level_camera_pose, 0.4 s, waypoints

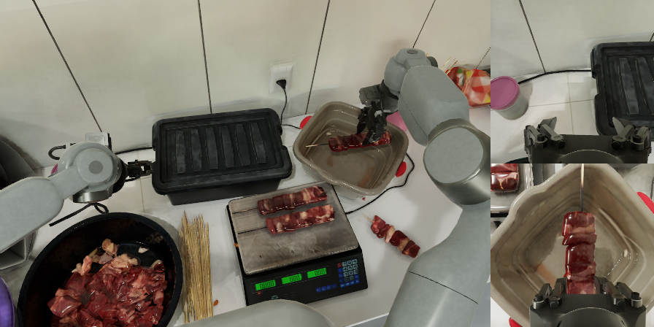R 357 793 658, -2 99 16, -21 -16 96, 43. L -293 721 492, -9 81 58, 99 1 15, 88. Camera 972, 0 81 58, 100 0 0
R589698415498599516479484596043 L427680373491581558599501515088

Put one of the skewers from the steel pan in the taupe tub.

R594725420494598519480480596028 L427680373491581558599500515089
